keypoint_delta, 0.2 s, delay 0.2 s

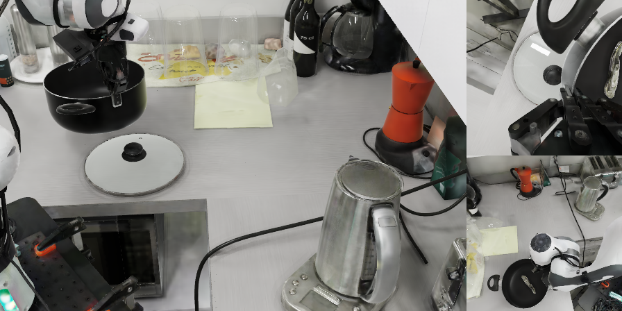R -266 724 1179, 0 100 -3, -54 2 84, 4. Camera 911, 0 60 80, 100 0 0

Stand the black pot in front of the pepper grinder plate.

R438494523502500514500499501
